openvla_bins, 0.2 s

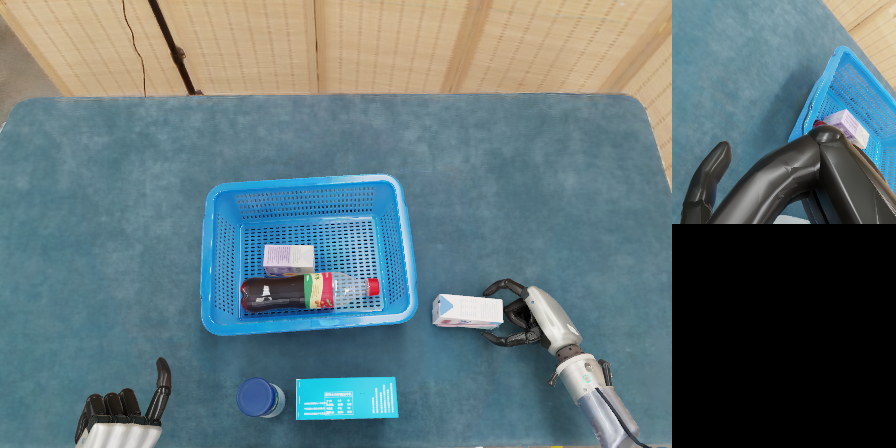R 265 159 807, -96 -4 29, 15 -91 38, 64, tips -37 84 120, -50 137 130, -45 78 79, -57 79 65, -69 78 49. L -263 212 614, 4 -44 90, 70 -63 -34, 85, tips 19 77 133, 33 149 137, 36 77 86, 48 79 70, 62 79 57. Camera 842, 0 -39 -92

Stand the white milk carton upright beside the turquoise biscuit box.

131 122 113 129 128 128 179 128 128 128 128 128 128 128 128 128 128 128 128 128 128 128 128 128 128 128 128 128 230 128 128 128 128 128 128 128 128 128 128 128 128 128 128 128
